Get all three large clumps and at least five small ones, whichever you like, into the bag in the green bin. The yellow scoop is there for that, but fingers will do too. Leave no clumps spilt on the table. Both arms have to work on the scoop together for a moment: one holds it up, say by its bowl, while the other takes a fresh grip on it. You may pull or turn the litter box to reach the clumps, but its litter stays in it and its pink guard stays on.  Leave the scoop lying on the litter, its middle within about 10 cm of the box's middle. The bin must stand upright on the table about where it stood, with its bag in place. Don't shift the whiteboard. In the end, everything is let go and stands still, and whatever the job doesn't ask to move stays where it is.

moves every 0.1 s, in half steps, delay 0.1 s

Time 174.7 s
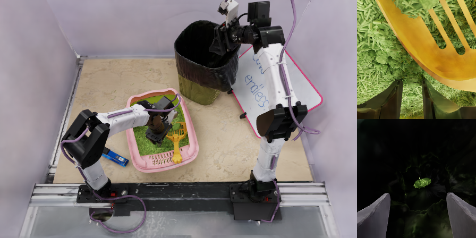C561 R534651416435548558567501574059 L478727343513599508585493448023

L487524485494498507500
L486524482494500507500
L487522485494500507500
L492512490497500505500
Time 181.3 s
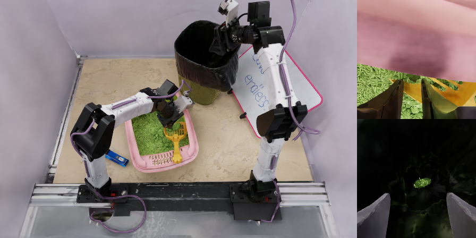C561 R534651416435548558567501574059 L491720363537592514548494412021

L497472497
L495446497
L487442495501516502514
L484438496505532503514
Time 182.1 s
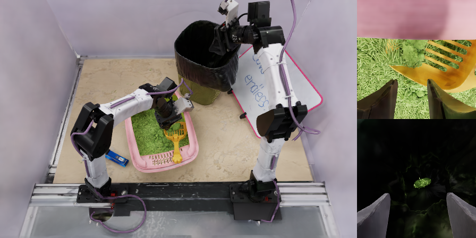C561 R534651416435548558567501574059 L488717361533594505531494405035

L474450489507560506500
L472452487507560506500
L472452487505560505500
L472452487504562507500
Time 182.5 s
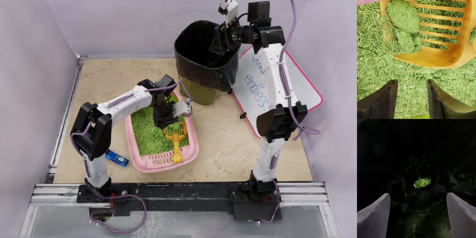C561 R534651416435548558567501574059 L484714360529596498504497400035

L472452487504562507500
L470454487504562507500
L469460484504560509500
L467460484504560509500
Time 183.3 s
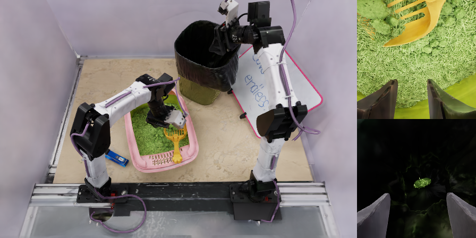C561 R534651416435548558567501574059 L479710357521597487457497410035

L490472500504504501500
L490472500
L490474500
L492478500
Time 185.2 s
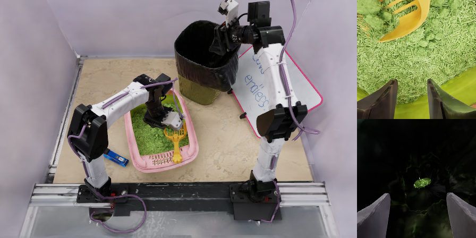C561 R534651416435548558567501574059 L476710356518597486452497412035

L495566505505524495500
L497560503505520497500
L498568501502514499500
L502568507503508497500
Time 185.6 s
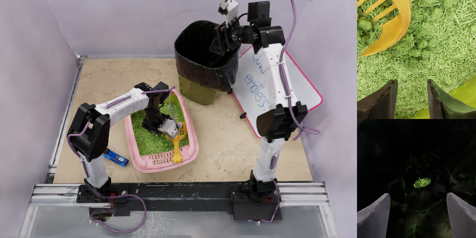C561 R534651416435548558567501574059 L474719355517597485445497417035

L501570504
L498566501
L500546502
L500534502
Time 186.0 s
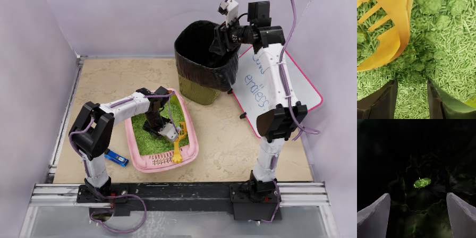C561 R534651416435548558567501574059 L474726355518597486443499418035

L497524497
L494524492
L492524490495502503500
L490524489495502505500
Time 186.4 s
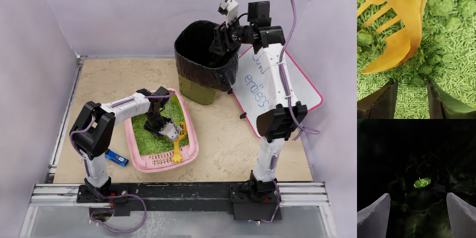C561 R534651416435548558567501574059 L475727356520597488443501418035

L492520490495500503500
L495510495
L495510495495500503465
L495510495495500503465
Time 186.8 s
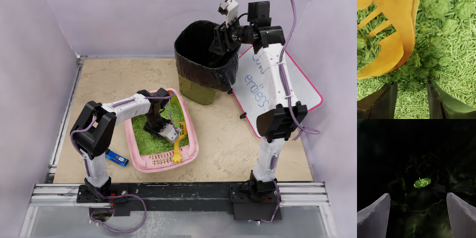C561 R534651416435548558567501574059 L475728356519597487442500418030

L495510495495500503476
L499510498498500501484
L499478498498500501484
L499448498498500501484
L517428498494494492490
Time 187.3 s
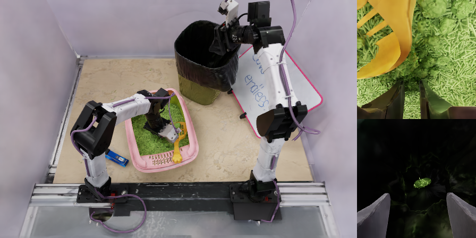C561 R534651416435548558567501574059 L474729355518597486442499418017

L537410499490486481490
L559408496487480470490
L571412488482476465490
L566426483483478469490
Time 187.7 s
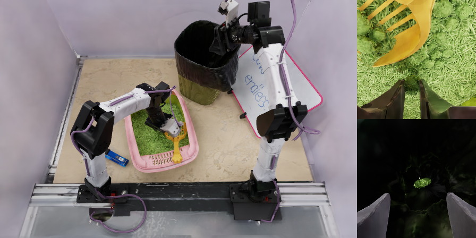C561 R534651416435548558567501574059 L479721357524596484445499416017

L558438483484480473490
L547450483486484480490
L541456485490488483490
L538460489492490484490
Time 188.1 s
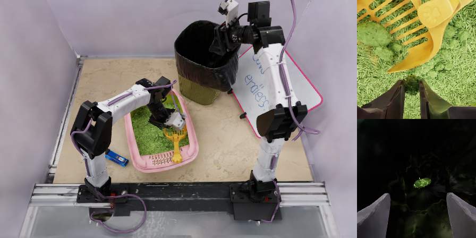C561 R534651416435548558567501574059 L484716356535592480453499412017

L538460489494492484490
L537460491496492485490
L539460493496494485490
L536462494497496487490
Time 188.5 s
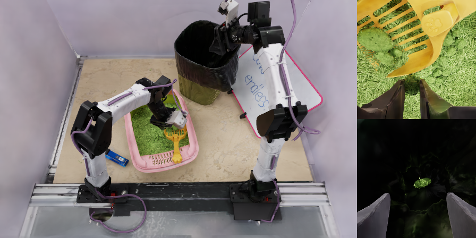C561 R534651416435548558567501574059 L486714355538590478456497410017

L532462495499498487490
L528466494500498490490
L524468494500498490490
L524468495500498490490
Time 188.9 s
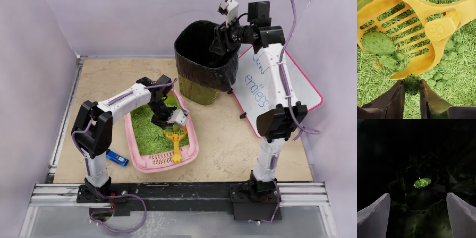C561 R534651416435548558567501574059 L487714355540589478458497410017

L524468495500500490490
L521468497502500492490
L515474497501500494490
L505484497
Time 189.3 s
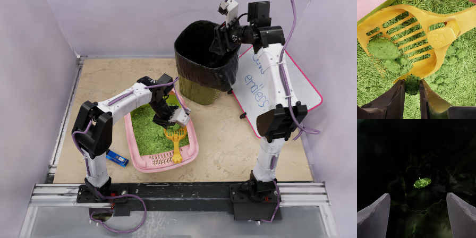C561 R534651416435548558567501574059 L490712355543588478458498409017

L497490497
L496492499
L498492501
L498492501
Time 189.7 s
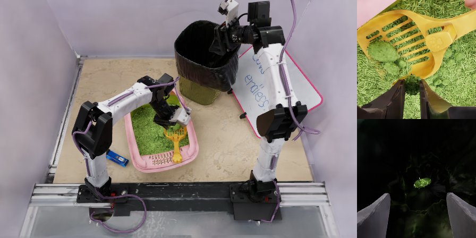C561 R534651416435548558567501574059 L491711354543587477458497409017

L498494501
L498496501
L500500502
L498504501
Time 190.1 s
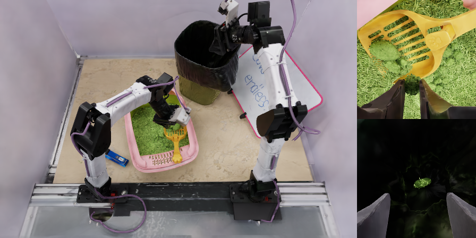C561 R534651416435548558567501574059 L491709354544587478458498409017

L500504502
L500504502
hold
L500504502
L500504502
L500504502
hold
L502518519502486500490
L503534538502472500490
L504556544500468500490
L502576544500468502490
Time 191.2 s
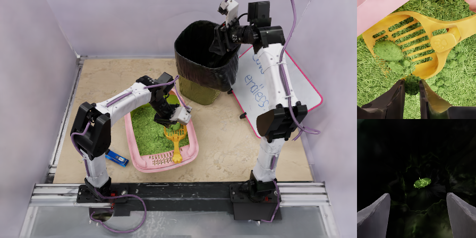C561 R534651416435548558567501574059 L492710356546587481462500407017

L496576532499476504490
L497566522499486506490
L498542516501492504490
L497528514501494502490
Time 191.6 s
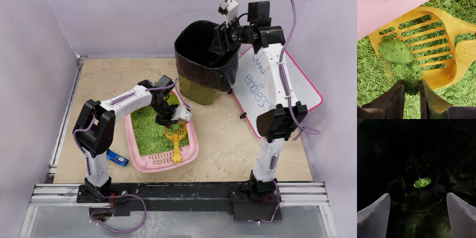C561 R534651416435548558567501574059 L492717359547587485471499404017

L494526509499496504514
L493526504499496504509
L491526504499496506508
L491526502499496506500
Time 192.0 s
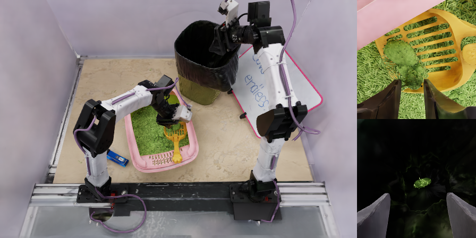C561 R534651416435548558567501574059 L493717360548587486472500404026

L491524502497496505500
L492518500
L496510501
L493476502
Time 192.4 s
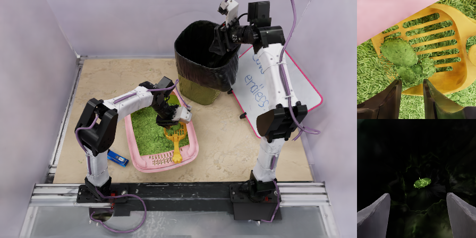C561 R534651416435548558567501574059 L492721360546587486474498404025

L493446502
L487440495501486504500
L484438490500470508500
L479444478502458511500
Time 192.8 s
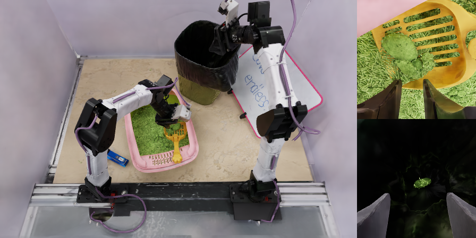C561 R534651416435548558567501574059 L490718361545588486477497403025

L476444473501450513500
L475450469499448514500
L480452472501446515500
L478458472499446514500
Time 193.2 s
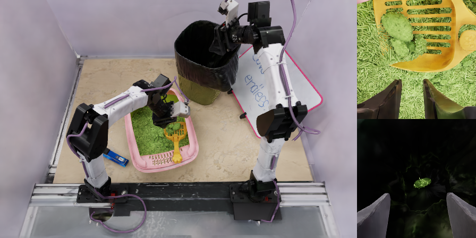C561 R534651416435548558567501574059 L486713359540591496500495400025

L475458469498444516500
L473458469498444516500
L473456467500444516500
L471458466500444516500
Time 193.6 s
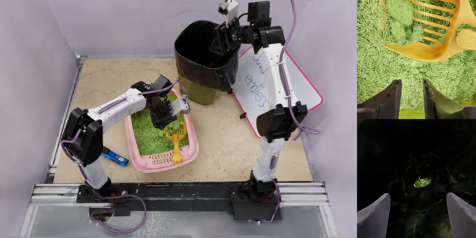C561 R534651416435548558567501574059 L484710356534594503523495403025

L469458466500444516500
L469458466498442516500
L467458465498442516500
L478464474501458513500
